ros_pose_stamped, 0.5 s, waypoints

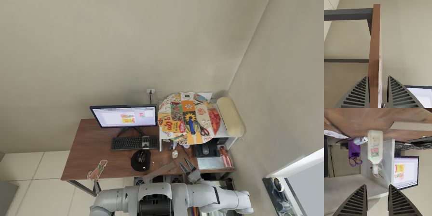R 329 -210 152, 86 50 -2, -50 86 0, 46. L 233 512 2, 86 50 -8, 7 4 100, 38. Camera -126 -26 1398, 63 -3 -77, -5 -100 -1
right_pose: {position: {x: 0.3294, y: -0.2097, z: 0.1522}, orientation: {x: -0.187, y: 0.687, z: 0.183, w: 0.677}}
right_gripper: {position: 0.0459}
left_pose: {position: {x: 0.2332, y: 0.5116, z: 0.0015}, orientation: {x: 0.366, y: 0.635, z: 0.590, w: 0.337}}
left_gripper: {position: 0.0382}

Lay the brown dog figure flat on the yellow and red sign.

right_pose: {position: {x: 0.3291, y: -0.2096, z: 0.1522}, orientation: {x: -0.187, y: 0.688, z: 0.182, w: 0.677}}
right_gripper: {position: 0.0476}
left_pose: {position: {x: 0.2512, y: 0.5244, z: 0.0017}, orientation: {x: 0.362, y: 0.627, z: 0.598, w: 0.344}}
left_gripper: {position: 0.0000}
